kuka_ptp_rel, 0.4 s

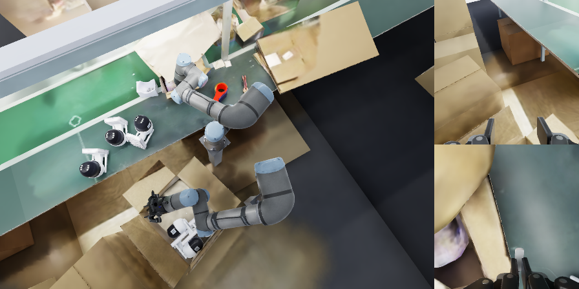R joints -168 -72 -132 -57 103 136, 10 -652 192, 27 -12 -96, 54 84 5, 8. L joints -116 -101 -115 2 93 6, 558 -129 305, 77 -32 -56, -46 -88 -12, 49. Camera 242 56 1419, -16 -21 -96, -78 62 0

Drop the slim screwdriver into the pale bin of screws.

R: PTP_REL {A1 2.93, A2 -3.29, A3 4.15, A4 -1.13, A5 -1.34, A6 2.39}
R: GRIP(0.0)
L: GRIP(48.6)
